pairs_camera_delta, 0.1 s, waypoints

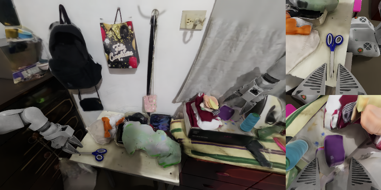R 559 74 714, -7 61 79, -57 -67 47, 98. L -398 341 719, 38 73 56, 0 61 -79, 33. Base. Camera 766, 0 -81 -59

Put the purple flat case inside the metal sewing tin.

R: position x=-2 y=-1 z=+2 rotation rx=+0.3 ry=-0.2 rz=+0.2 grip=+2 | L: position x=+0 y=+1 z=-1 rotation rx=+0.1 ry=+0.1 rz=-0.3 grip=+1 | base forward=+0 left=+0 turn_left=+0.0
